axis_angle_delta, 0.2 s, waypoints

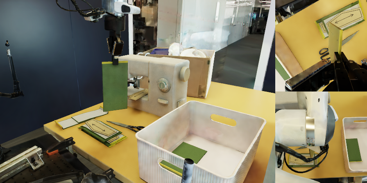R 527 74 338, -2 2 -100, 33 94 1, 4. Camera 73 -566 493, 63 70 -33, 75 -66 0

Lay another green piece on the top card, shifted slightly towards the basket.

position: -1.7 9.0 -3.5; rotation: -0.11 -0.08 0.99 12.6; gripper: 0.0
